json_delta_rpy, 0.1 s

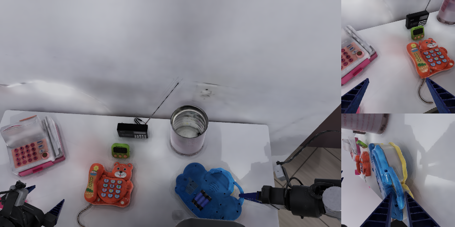R 303 -181 64, 24 79 -56, 1 -58 -81, 24. L 247 429 151, 77 -28 -58, -34 -94 0, 103. Camera 48 50 1053, 49 3 -87, 6 -100 1

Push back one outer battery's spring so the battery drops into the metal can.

{"right": {"position": {"x": -2.3, "y": -0.2, "z": -0.6}, "rotation": {"roll": 4.6, "pitch": -3.2, "yaw": -1.4}, "grip": 0.22}}
